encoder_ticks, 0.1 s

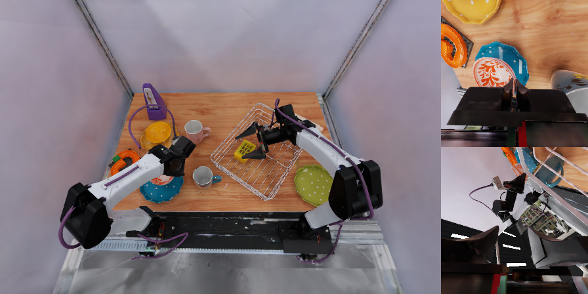R joints 18 90 66 -36 -67 77, 252 -50 238, -9 93 -34, -67 -31 -68, 73. L joints -35 73 49 -52 -25 -27, 212 227 88, 41 22 -89, -2 -97 -24, 5. Camera -113 11 855, 51 3 -86, 2 -100 -2
2249,3072,2802,1644,1285,2924,73,1655,2879,2608,1456,1767,1741,5

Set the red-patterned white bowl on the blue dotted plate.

2249,3072,2802,1644,1285,2924,73,1651,2883,2596,1423,1734,1737,0
